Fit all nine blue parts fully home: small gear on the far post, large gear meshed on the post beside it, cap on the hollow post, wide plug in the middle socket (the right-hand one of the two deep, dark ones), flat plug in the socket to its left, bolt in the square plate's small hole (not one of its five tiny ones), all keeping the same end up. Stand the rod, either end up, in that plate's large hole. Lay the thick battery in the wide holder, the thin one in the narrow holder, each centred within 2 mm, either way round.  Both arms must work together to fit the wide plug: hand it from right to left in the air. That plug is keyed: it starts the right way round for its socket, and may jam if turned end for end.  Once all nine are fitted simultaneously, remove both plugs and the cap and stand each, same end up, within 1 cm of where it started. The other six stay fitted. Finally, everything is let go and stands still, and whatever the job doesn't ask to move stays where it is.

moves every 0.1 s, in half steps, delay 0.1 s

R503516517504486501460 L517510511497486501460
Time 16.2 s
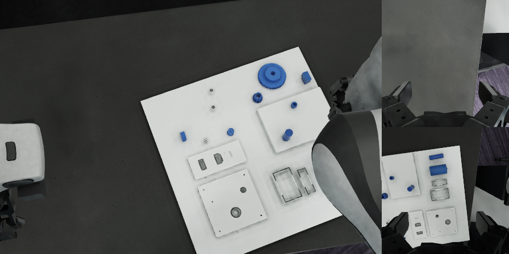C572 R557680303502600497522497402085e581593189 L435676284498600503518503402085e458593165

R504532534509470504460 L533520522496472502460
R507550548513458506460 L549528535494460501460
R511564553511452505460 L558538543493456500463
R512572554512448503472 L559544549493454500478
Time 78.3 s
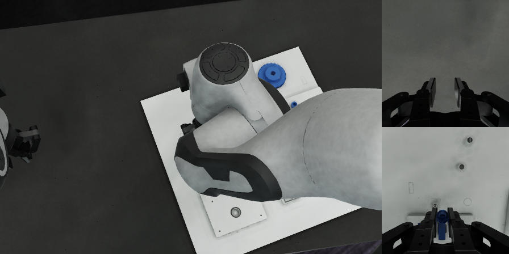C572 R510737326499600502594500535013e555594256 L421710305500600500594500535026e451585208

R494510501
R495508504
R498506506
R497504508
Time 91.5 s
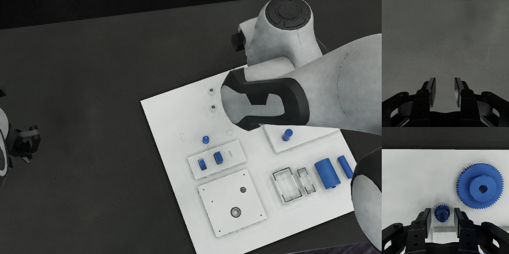C572 R536747351500600500594500535029e561602272 L421710305500600500594500535026e451585208

R499496497500500500473
R499496497500500500486
R499496497500500500486
R499496497500500500486
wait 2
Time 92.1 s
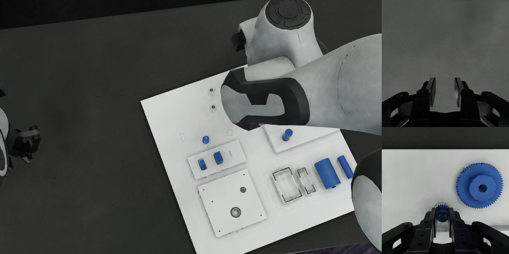C572 R536746351500600500594500535014e561602272 L421710305500600500594500535026e451585208

hold
hold
hold
hold
hold
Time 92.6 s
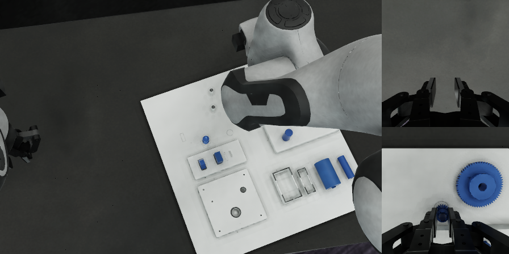C572 R536746350500600500594500535014e561602271 L421710305500600500594500535026e451585208

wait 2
R499486502
R499470502
R474456507
R448448509
R434450509
R422460513
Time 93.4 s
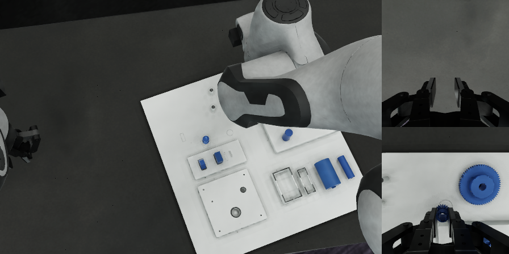C572 R532739351500600501594500534014e560600269 L421710305500600500594500535026e451585208

R422472516
R433482518
R445490518
R455496521
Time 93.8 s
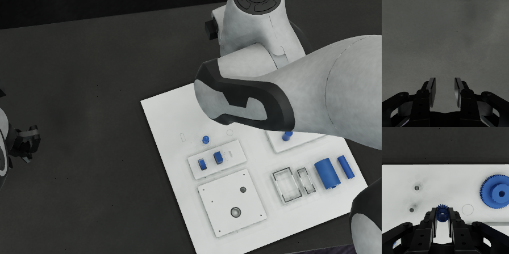C572 R522735351500600501594500534014e558599266 L421710305500600500594500535026e451585208

R468502519
R472510520
R476518518
R473524518
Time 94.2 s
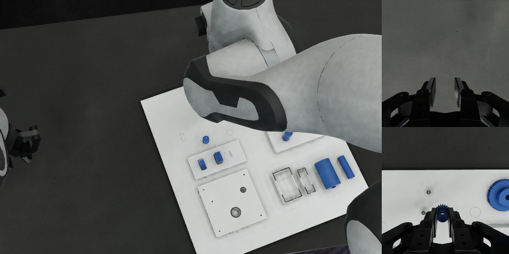C572 R518732351500600501594500534014e557599266 L421710305500600500594500535026e451585208

R473528518
R471530519
R470530521
R475528519
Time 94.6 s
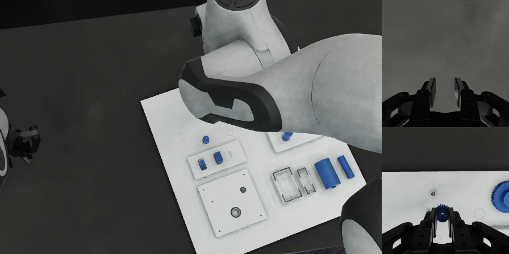C572 R515733351500600501594499534014e556600267 L421710305500600500594500535026e451585208

R481524521
R487522520
R489518519
R489518519
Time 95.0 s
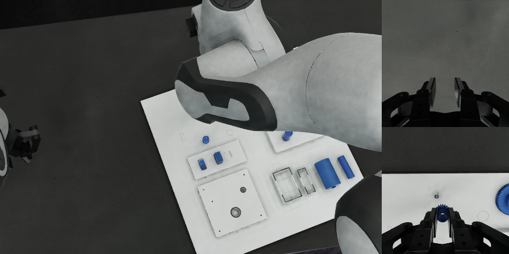C572 R514734352500600501594500534014e555600268 L421710305500600500594500535026e451585208

R489518517
R490518515
R492514512
R497508508
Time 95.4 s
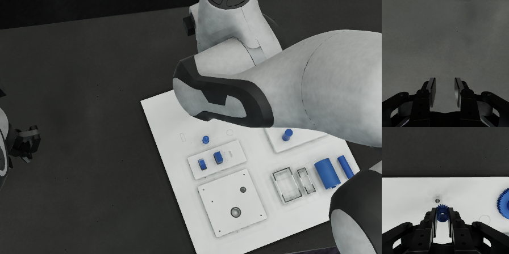C572 R513736353500600501594500535014e555602269 L421710305500600500594500535026e451585208

hold
R503496499
R504494498
R503494495
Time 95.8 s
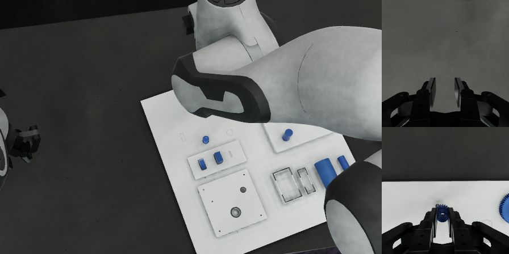C572 R512737355500600500594500534014e554603271 L421710305500600500594500535026e451585208

R502494494
R502494494
R502494494
R503494495
R503494495
R503494495
R503496495
R503498495
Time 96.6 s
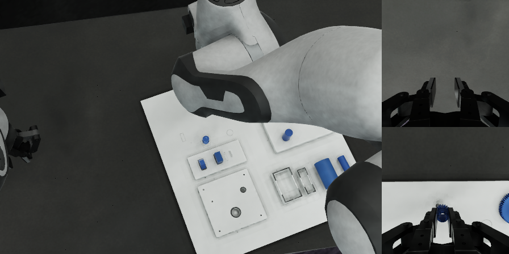C572 R512737355500600500594500534014e554603271 L421710305500600500594500535026e451585208

R503500495
R502500497
hold
hold
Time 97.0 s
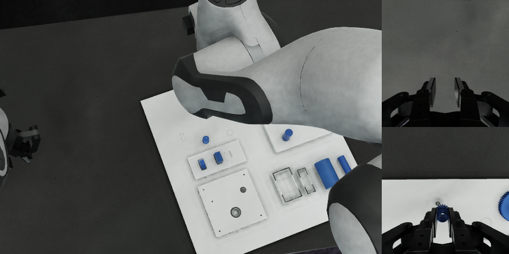C572 R513736354500600500594500535014e555602270 L421710305500600500594500535026e451585208

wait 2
R499504502
R496506502
R496508502
R495510504
R493512503
R493514503
R492516504
R491518503
R489518505
R488520507
R487522508
R486522507
R484524509
R484526509
R484528509
R483528511
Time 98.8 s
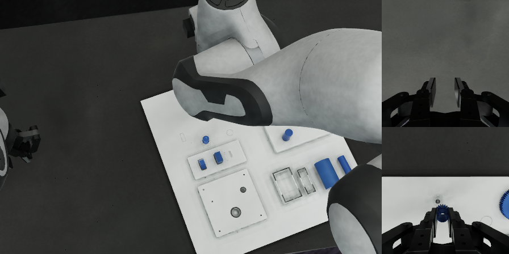C572 R513737353501600499594500535014e554602271 L421710305500600500594500535026e451585208

R483528511
R483528511
R483526511
R482526512
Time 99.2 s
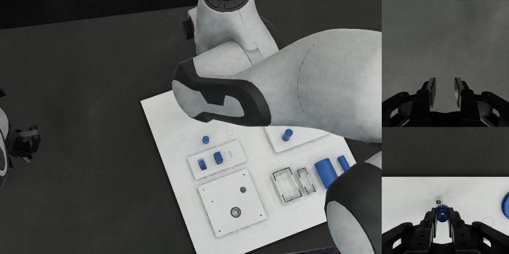C572 R513738352501600499594500535014e554603271 L421710305500600500594500535026e451585208

R482526512
R482526512
R484528513
R484528513
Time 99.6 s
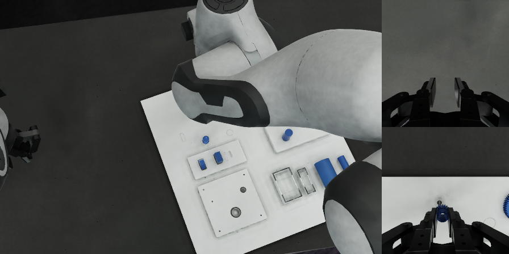C572 R512739352501600499594500535014e554603271 L421710305500600500594500535026e451585208

R484526513
R484524513
R486522514
R486520514
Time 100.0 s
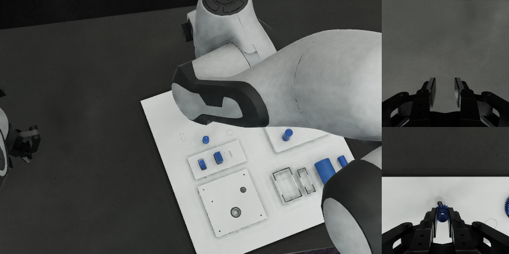C572 R512740352500600499594500535014e554604272 L421710305500600500594500535026e451585208

R487518513
R489514512
R493508510
R498504506
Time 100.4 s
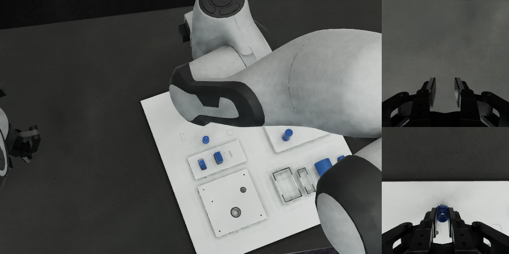C572 R510742354500600500594500535014e553605274 L421710305500600500594500535026e451585208

R501504503
hold
hold
R501494498
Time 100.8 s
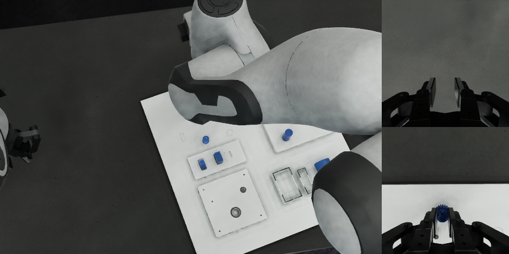C572 R510744354500600500594500535014e552606274 L421710305500600500594500535026e451585208

R501494498
R501494498
R501494498
R501494498
R501494498
R503498499
R503502499
R503506499
R501510498
R501514498
R501518498
R501522498
R501526498
R501524498
R501520498
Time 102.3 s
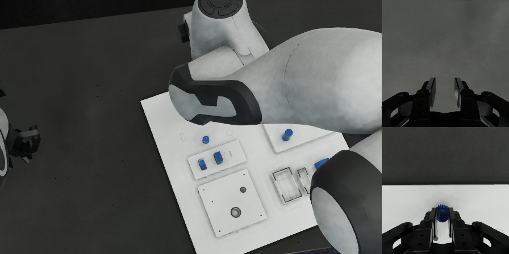C572 R510744354500600500594500535014e552607275 L421710305500600500594500535026e451585208

R501516498
R501512498
R501510498
R501508498
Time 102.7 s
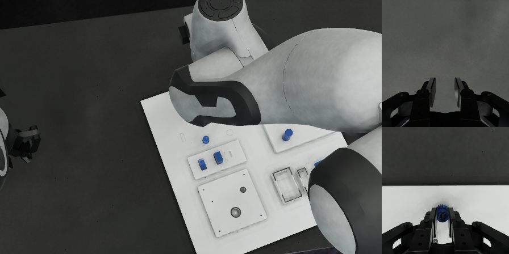C572 R510746354500600500594500535014e552607276 L421710305500600500594500535026e451585208

R501506498
hold
hold
hold
R502500501500500500518
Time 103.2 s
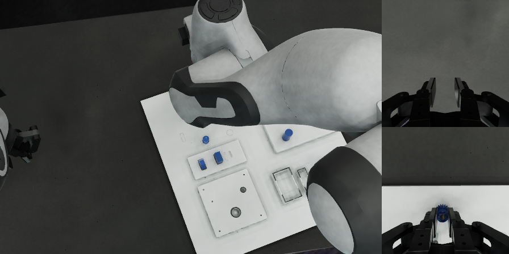C572 R510747354500600500594500535014e552608276 L421710305500600500594500535026e451585208

R502500501500500500518
R502490501500500500518
R500480500500500500508
R500470500
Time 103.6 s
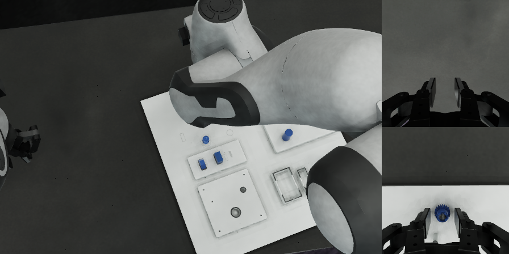C572 R510747354500600500594500535032e552608276 L421710305500600500594500535026e451585208

R500462500
R511446502
R522434503
R553440507
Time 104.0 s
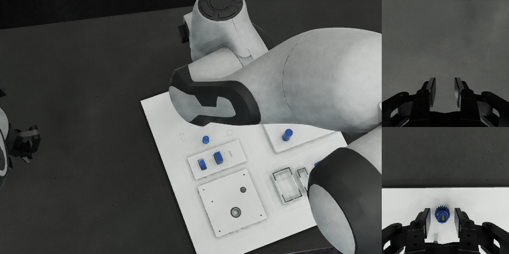C572 R510745355500600501594500534032e552607275 L421710305500600500594500535026e451585208

R579452512
R590466509
R601478507494496501500
R600484504494494501500
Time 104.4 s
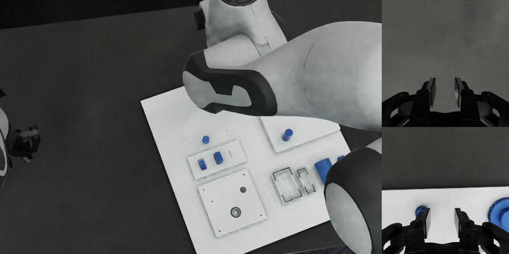C572 R519740359500600502595499533032e556605274 L421710305500600500594500535026e451585208

R590482502494494501500
R581480501496496502500
R568480499496496502500
R557480497496496502500
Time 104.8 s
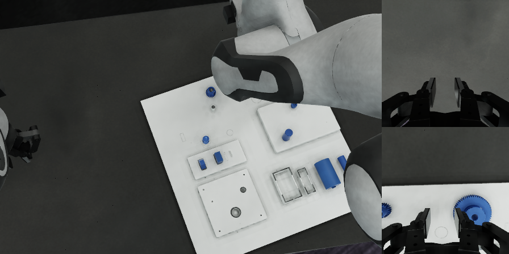C572 R535741363501600501595498533032e561605276 L421710305500600500594500535026e451585208

R548480493498494503500
R539480492498494503500
R525480488497494505500
R518484488497496505500
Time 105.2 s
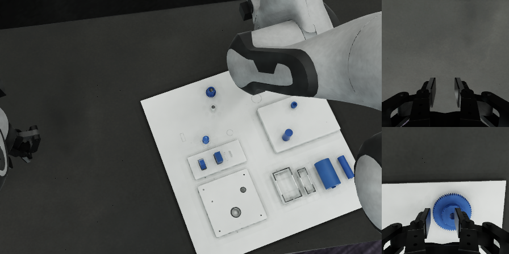C572 R541741365502600501594498533032e563605276 L421710305500600500594500535026e451585208

R513488487497496505500
R512492486497496505500
R513496487497496505500
R514500490497496505500
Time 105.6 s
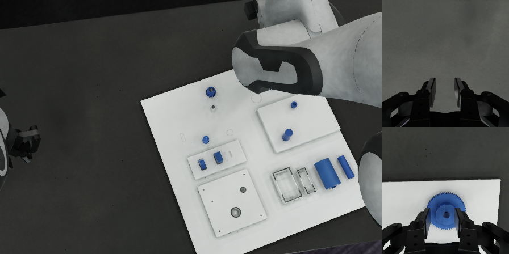C572 R543742365502600501594498533032e564605276 L421710305500600500594500535026e451585208

R513502492498496503500
R509500494499496504500
R504500493499496504500
R503498495499496504500
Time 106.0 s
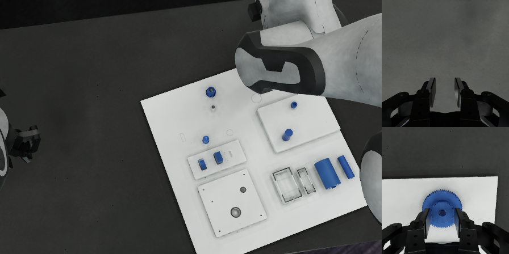C572 R544742364502600501594498533032e564605276 L421710305500600500594500535026e451585208

R501498496498496506500
R502496497498496506500
R501496496499496504500
R501496496
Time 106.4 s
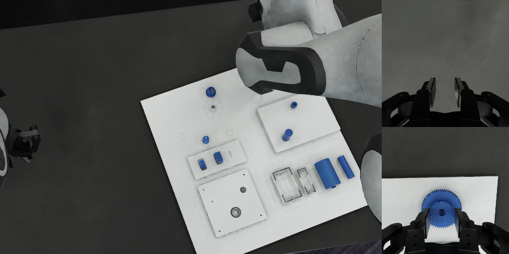C572 R545742364501600500594498534032e564605276 L421710305500600500594500535026e451585208

R498496496
R496496495
R495496497
R495496497
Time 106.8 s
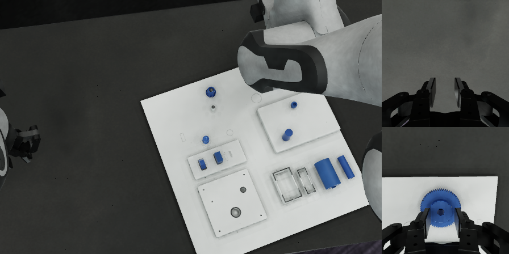C572 R545743364500600500594500534032e565605276 L421710305500600500594500535026e451585208

R498496496
R499496497
R501496498
R501494498
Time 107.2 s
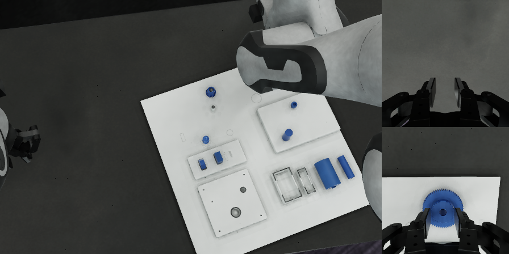C572 R545743364500600500594500535032e565605276 L421710305500600500594500535026e451585208

R501502498500500500516
R501508498500500500516
R500514500500500500514
R500518500
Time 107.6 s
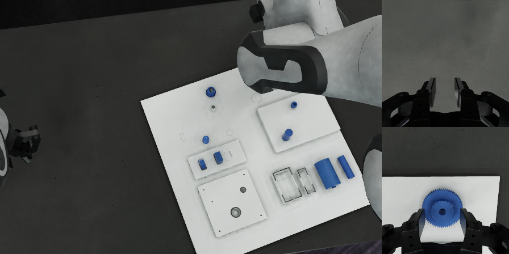C572 R545743364500600500594500535047e565605276 L421710305500600500594500535026e451585208

R499522502
R498524503
R499524504
R498524506
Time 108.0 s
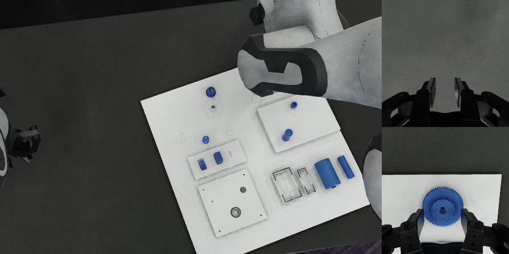C572 R545744363500600501594500535048e565605276 L421710305500600500594500535026e451585208

R497524508
R499522509
R498520511
R498518511
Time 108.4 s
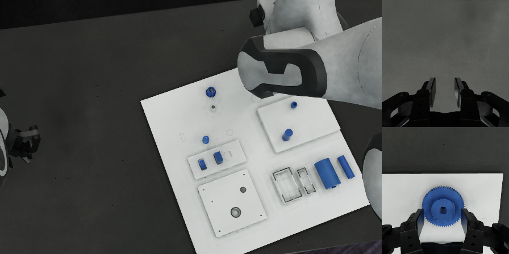C572 R545744362500600501594500535048e565605277 L421710305500600500594500535026e451585208

R498518511
R498516511
R498512511
R498508511
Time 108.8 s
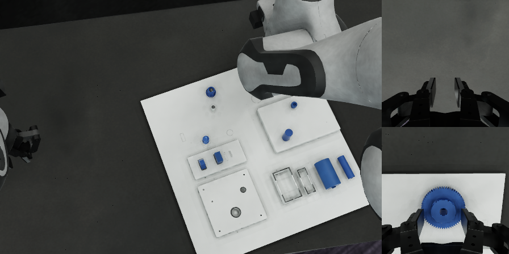C572 R545746363500600500594500535048e565606278 L421710305500600500594500535026e451585208

R499502509
R499498504
R502496501
R501496498
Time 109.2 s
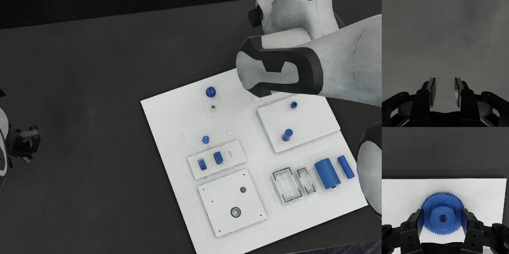C572 R544747364499600501594500534048e564607279 L421710305500600500594500535026e451585208

R502496497
R501498496
R501498496
R501498496
R501498496
R501498496
R501498496
R502498497498500499460
R502498497498500499460
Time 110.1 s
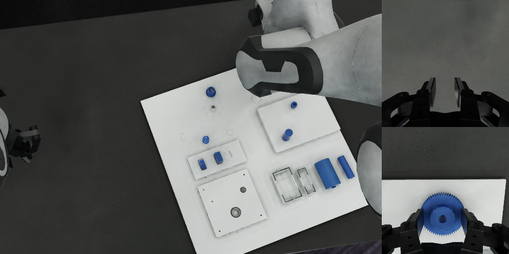C572 R544747364500600501594500535046e564607279 L421710305500600500594500535026e451585208

R502496497498500499460
R501496498500500500469
R501496498500500500469
R501496498500500500469
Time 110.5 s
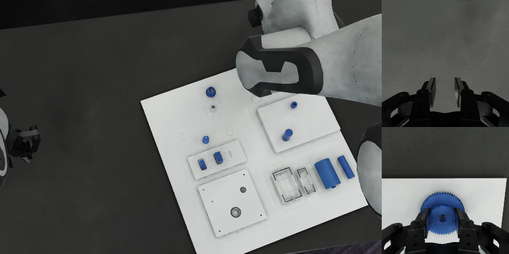C572 R545747364500600500594500535031e564607279 L421710305500600500594500535026e451585208

hold
hold
hold
hold
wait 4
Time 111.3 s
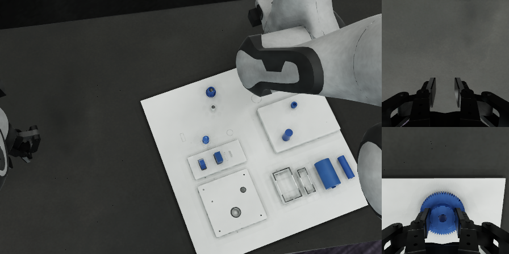C572 R545746364500600500594500535031e564607278 L421710305500600500594500535026e451585208

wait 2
R499486497
R499470497
R476458482
R452452468
R438456459
R426464448
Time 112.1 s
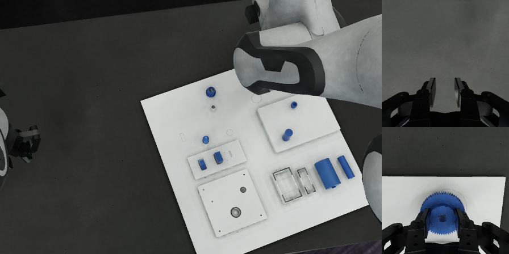C572 R541741362500600500593500536031e564604275 L421710305500600500594500535026e451585208

R422472444
R421478442
R442486457
R446488462
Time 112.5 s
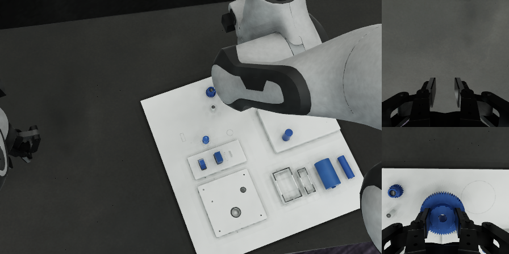C572 R529737355499600500593501536031e561600270 L421710305500600500594500535026e451585208

R451488465
R453488466
R453488469
R460488473
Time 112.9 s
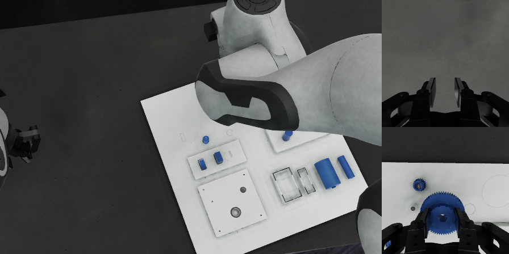C572 R522735349499600500593501536031e559599267 L421710305500600500594500535026e451585208

R473490482
R480498487
R483504489
R483508489
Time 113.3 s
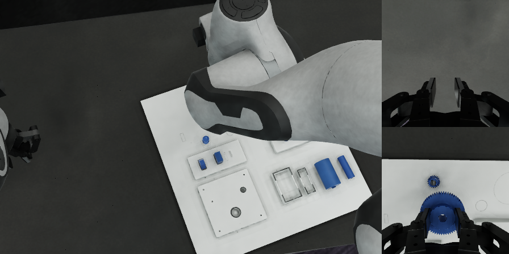C572 R517734346500600500593500536031e558598265 L421710305500600500594500535026e451585208

R481510489
R479512491
R478512493
R482512495
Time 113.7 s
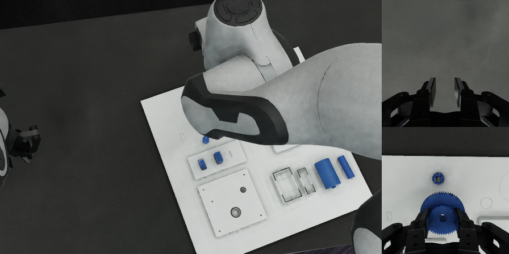C572 R516735344500600499593500536031e558598265 L421710305500600500594500535026e451585208

R486512500
R489510502
R489510505
R491508506
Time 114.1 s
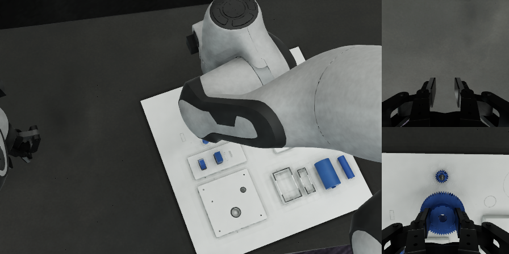C572 R515735343500600499593500536031e557598265 L421710305500600500594500535026e451585208

R490508508
R491508506
R494508506
R497510505
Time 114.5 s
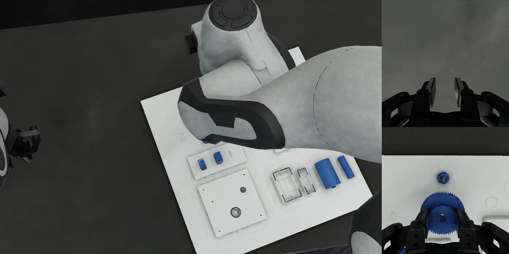C572 R514735343500600500594500535031e557598265 L421710305500600500594500535026e451585208

R499508504
R501506506
R501504506
R499500504
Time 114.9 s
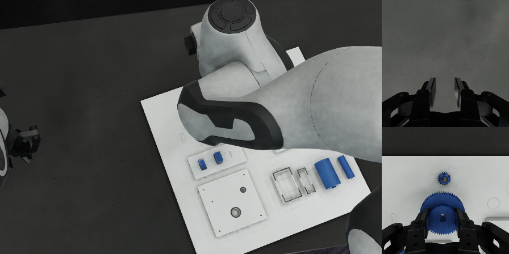C572 R514736344500600500594500535031e557598265 L421710305500600500594500535026e451585208

R498498503
R498498503
R498498503
hold
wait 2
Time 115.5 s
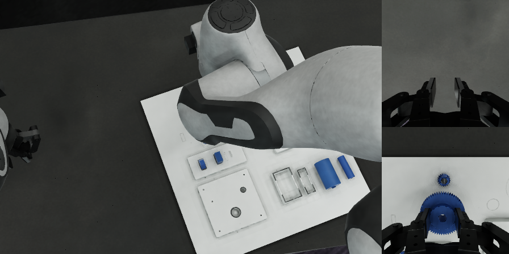C572 R513736344500600501594500535031e557599266 L421710305500600500594500535026e451585208

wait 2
R500504500
R497506501
R497508501
R497508501
R497508501
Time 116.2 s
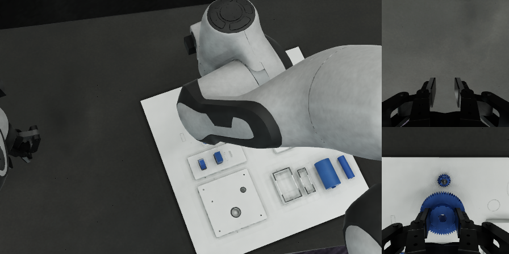C572 R513737344500600500594500535031e556599266 L421710305500600500594500535026e451585208

R497506501
R497506501
R496506502
R494506501
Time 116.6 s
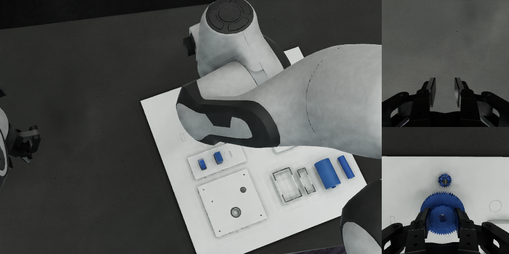C572 R513738344500600500594500535031e556600267 L421710305500600500594500535026e451585208

R494506501
R494506501
R496506502
R495506504
